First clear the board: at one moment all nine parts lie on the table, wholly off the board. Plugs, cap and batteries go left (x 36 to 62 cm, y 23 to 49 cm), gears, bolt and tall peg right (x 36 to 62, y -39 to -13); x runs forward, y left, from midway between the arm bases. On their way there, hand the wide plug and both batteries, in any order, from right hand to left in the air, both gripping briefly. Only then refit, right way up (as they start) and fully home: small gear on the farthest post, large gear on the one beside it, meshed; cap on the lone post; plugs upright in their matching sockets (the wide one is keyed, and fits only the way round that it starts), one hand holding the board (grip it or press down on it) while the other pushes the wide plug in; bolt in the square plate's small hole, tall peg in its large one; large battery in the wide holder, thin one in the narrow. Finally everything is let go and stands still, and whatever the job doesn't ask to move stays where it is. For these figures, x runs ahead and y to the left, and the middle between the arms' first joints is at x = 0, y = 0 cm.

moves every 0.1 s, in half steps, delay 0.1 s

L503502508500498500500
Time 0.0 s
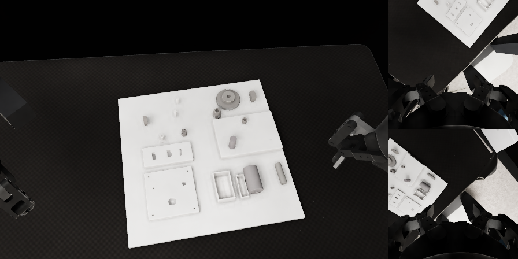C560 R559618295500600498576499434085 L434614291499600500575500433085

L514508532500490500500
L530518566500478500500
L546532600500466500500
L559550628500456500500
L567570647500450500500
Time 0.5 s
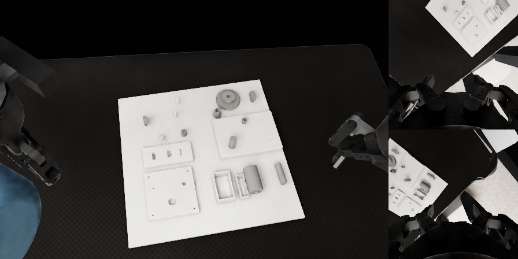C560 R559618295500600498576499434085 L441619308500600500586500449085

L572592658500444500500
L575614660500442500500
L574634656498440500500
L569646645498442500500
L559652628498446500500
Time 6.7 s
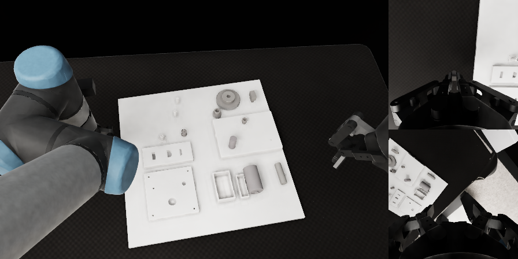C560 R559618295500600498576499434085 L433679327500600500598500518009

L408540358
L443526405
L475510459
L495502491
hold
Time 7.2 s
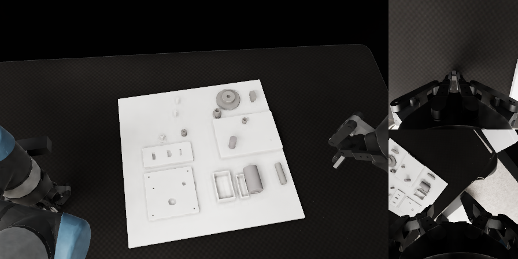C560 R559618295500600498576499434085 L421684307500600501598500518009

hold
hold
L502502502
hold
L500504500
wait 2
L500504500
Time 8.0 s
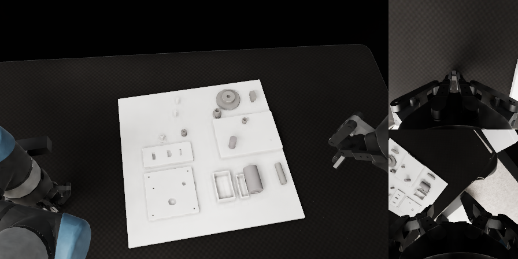C560 R559618295500600498576499434085 L421684307500600501598500518009

hold
hold
hold
L500502498
L500504500
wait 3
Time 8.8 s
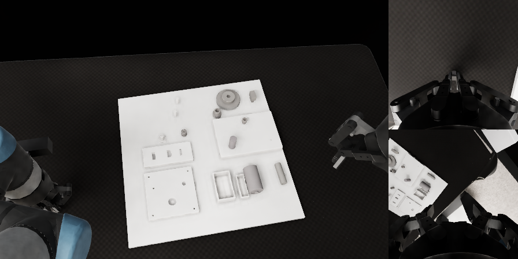C560 R559618295500600498576499434085 L421685307500600501598500518009

L500500500
L500502500
hold
L500500500
L500500500
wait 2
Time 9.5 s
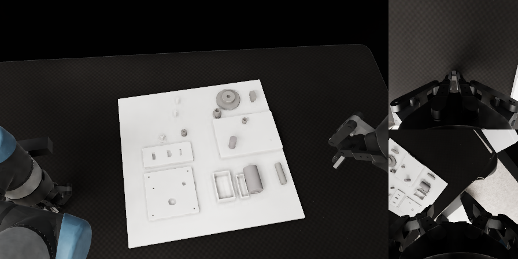C560 R559618295500600498576499434085 L421685307500600501598500518009

hold
L500500500500500500522
L500500500500500500522
L500500500500500500522
L500500500500500500513
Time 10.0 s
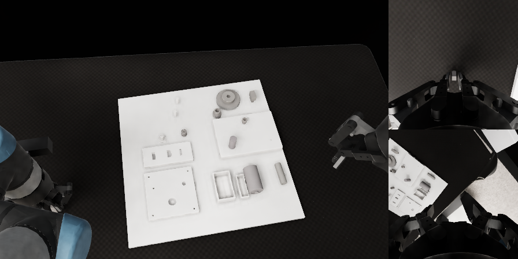C560 R559618295500600498576499434085 L421685307500600501598500518030

hold
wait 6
L500484500
L500468500
L509452507
L520446515
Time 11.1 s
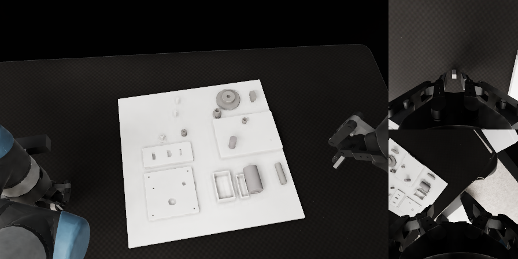C560 R559618295500600498576499434085 L421681307500600500598500518031

L533446524
L539448527
L537460527
L534466522
L519482512
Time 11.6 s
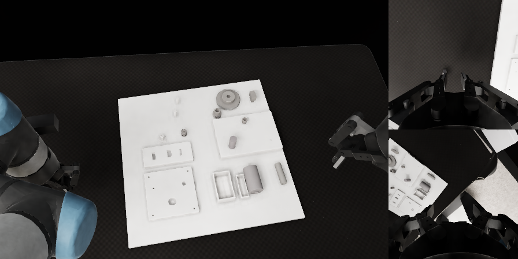C560 R559618295500600498576499434085 L429671313500600500598500518031

L509490505
L500496502
L502496502
hold
hold
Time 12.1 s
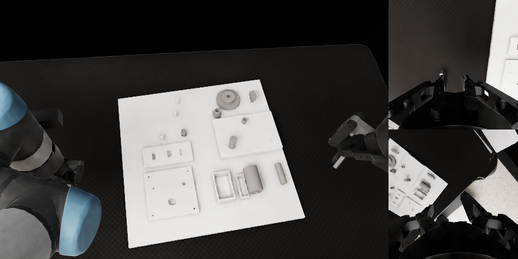C560 R559618295500600498576499434085 L430670313500600501598500518031

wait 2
L512498516
L548494554
L602494603
L658498642
L699508653
L721520643
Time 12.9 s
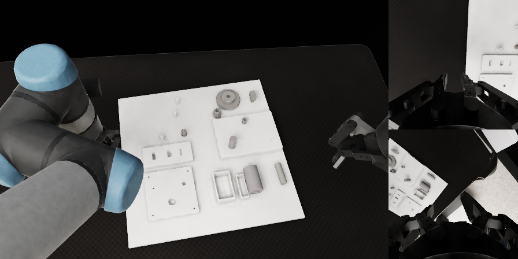C560 R559618295500600498576499434085 L455668337500600501598500518031

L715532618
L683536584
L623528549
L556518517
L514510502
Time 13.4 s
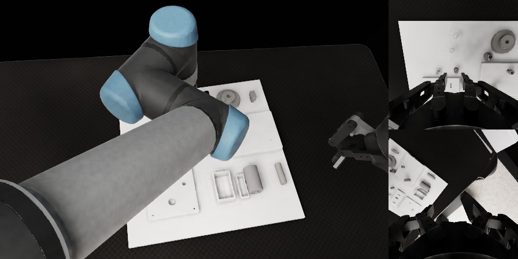C560 R559618295500600498576499434085 L491674355500600501598500518031

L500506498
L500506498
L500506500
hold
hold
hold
